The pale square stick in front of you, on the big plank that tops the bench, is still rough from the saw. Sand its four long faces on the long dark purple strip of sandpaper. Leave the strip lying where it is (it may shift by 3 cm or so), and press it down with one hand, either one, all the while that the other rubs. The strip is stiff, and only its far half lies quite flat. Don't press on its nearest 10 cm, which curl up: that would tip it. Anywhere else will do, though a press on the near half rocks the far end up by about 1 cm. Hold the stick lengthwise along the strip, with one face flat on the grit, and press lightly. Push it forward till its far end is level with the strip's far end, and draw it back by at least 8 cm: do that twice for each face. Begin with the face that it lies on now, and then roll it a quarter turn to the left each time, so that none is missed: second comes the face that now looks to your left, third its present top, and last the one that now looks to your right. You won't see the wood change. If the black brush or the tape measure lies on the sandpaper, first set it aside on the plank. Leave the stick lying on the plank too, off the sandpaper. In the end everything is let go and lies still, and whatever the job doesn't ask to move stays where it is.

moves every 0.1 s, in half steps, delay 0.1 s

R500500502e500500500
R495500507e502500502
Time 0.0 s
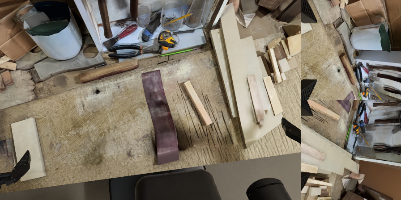C575 R613691295459559570586500551108e610705197 L393694268522558579596499474108e419698162

R490500517502498500500e503500506
R485500524504494499500e505500509
R481500532504494499500e506500513
R474502539506494501500e508500517
R468500544506492501500e507500519
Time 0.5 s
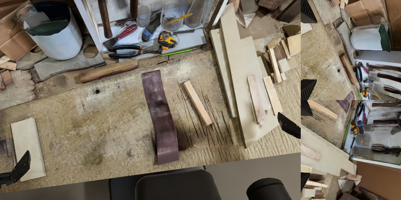C575 R610691301457557570585498553108e611705199 L393694268522558579596499474108e419698162

R463500547506492501500e511500524
R456500552508490501500e513500526
R450500554508490501500e513498526
R444500555506490503500e514496530
R436500556506490503500e516496532
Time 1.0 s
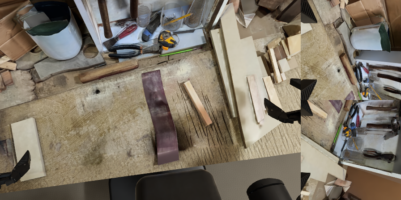C575 R599692314452552570581495559108e614705205 L393694268522558579596499474108e419698162

R430500555508490503500e514496530
R424500550508490503500e512496530
R423502548505492505500e514494532
R419504543503492505500e515492534
R416508537501494506500e515492536
